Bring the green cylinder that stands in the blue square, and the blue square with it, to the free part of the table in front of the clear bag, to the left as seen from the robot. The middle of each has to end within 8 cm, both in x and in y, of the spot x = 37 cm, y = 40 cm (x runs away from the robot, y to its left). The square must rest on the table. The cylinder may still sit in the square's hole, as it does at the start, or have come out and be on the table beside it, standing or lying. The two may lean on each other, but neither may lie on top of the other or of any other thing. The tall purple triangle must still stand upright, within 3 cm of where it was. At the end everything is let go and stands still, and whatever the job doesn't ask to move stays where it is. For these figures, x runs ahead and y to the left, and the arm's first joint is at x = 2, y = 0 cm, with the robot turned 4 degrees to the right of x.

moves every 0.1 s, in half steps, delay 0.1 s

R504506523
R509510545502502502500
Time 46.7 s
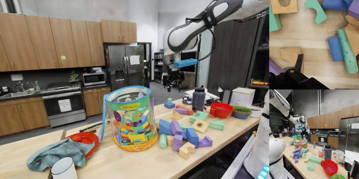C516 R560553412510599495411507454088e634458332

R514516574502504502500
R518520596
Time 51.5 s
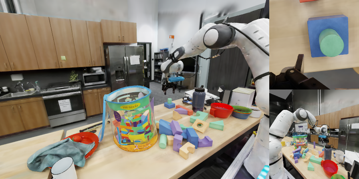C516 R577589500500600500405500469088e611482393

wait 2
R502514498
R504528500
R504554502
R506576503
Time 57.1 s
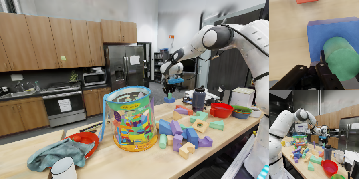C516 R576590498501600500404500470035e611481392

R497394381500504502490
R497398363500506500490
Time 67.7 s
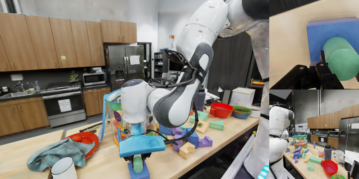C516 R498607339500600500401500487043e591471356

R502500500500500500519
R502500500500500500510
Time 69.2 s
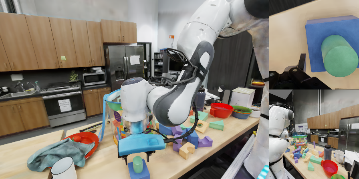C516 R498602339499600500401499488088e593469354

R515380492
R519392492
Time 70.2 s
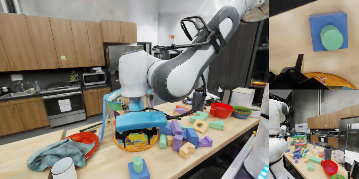C516 R499583338500600501401500488088e605463345

R506494497
R504494498
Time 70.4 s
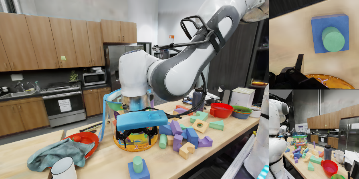C516 R500583337500600500401500487088e605462344

R502496500
hold
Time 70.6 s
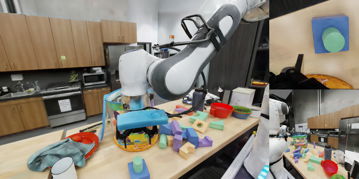C516 R500583337500600500401500486088e605462344

hold
hold
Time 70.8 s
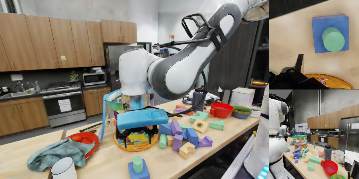C516 R500582337500600500401500486088e606462344

hold
hold
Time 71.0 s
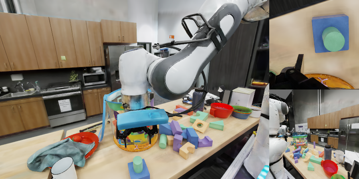C516 R500582337500600500401500486088e606462344

hold
hold
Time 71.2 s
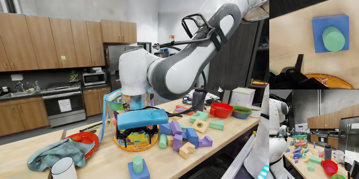C516 R500582337500600500401500486088e606462344

hold
hold
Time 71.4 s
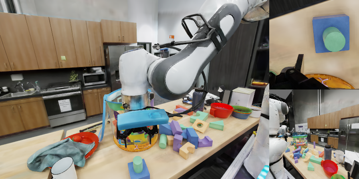C516 R500583337500600500401500486088e606462344

hold
hold
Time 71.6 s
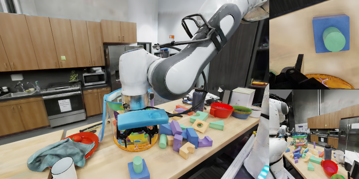C516 R500583337500600500401500486088e606462344

hold
hold
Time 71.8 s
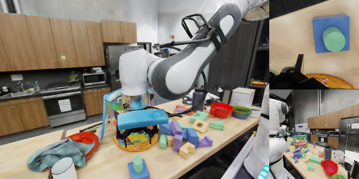C516 R500583337500600500401500486088e606462344

done
